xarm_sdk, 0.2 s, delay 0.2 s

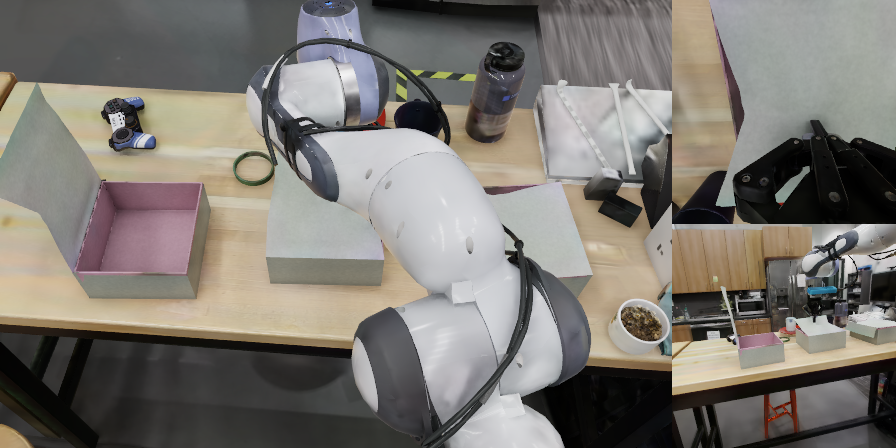R 660 -29 129, -1 2 -100, 39 92 1, 0. Camera 5 175 941, 55 -19 -81, -32 -95 0
arm.set_servo_cartesian([659.5, -28.9, 128.8, 179.2, -1.2, 156.8])
arm.set_gripper_position(0)

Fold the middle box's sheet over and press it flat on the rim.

arm.set_servo_cartesian([669.8, -34.9, 105.1, 179.6, -0.3, 158.9])
arm.set_gripper_position(1)
